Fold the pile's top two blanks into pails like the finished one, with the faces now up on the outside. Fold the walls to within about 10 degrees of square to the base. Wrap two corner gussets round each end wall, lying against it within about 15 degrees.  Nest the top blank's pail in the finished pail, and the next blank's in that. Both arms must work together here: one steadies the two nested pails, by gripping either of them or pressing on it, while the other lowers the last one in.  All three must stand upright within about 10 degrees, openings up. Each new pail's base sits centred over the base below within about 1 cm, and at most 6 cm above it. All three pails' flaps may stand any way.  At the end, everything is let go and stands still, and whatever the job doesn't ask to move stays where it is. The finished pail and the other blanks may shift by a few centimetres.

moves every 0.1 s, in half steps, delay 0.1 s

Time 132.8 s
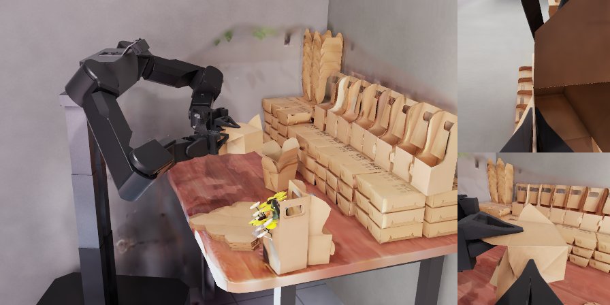C520 R499640671575499566566491425000e445624568 L508637684581502441498600501002e482613786

R515526527 L504500504
R511520529 L506500503
R512518523 L504500502
R488516499
R462512482
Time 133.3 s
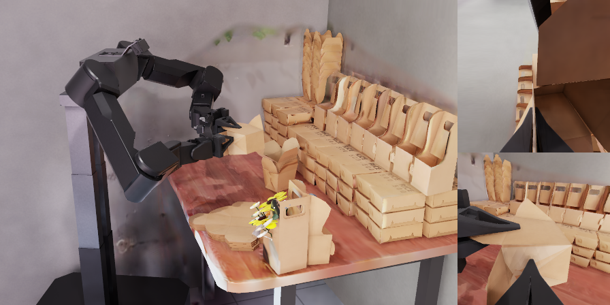C520 R503642673575499566565491425000e447627571 L509637684582502442498600501002e482613786

R444516500 L498496500
R436522522
R443520550501494506500
R452510561502492504500
R448496521502494504500
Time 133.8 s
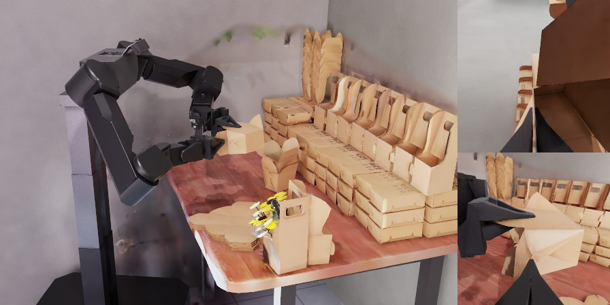C520 R495645675576500565564489424000e445629570 L509636684581501442499600501002e482613786

R440492480502496504500
R439490456
R462502464e471476467
R472498477
R476494478
